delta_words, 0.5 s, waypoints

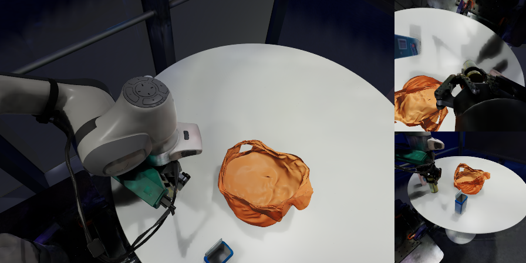R -77 699 298, 0 100 0, -81 0 59, 51. Camera 770, 0 85 53, 100 0 0

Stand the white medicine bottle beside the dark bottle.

R left 2 up 37 away 3 tipaway 0 open 33
